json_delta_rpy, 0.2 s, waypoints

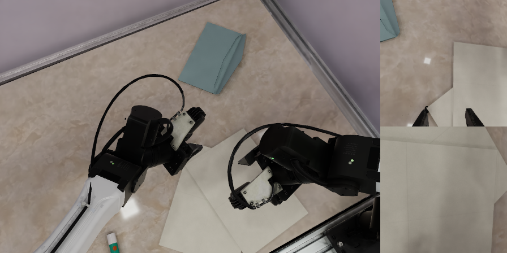R 216 -194 98, 29 35 -89, 93 13 35, 69. L 345 -114 73, 4 -77 -64, -97 -17 15, 37. Camera 147 1 766, 32 -17 -93, -45 -90 1

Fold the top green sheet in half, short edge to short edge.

{"right": {"position": {"x": -74.2, "y": -19.9, "z": -17.3}, "rotation": {"roll": -7.7, "pitch": 9.8, "yaw": -0.7}, "grip": 0.78}, "left": {"position": {"x": -13.7, "y": -42.7, "z": 7.9}, "rotation": {"roll": -0.3, "pitch": -0.9, "yaw": -0.2}, "grip": 0.40}}
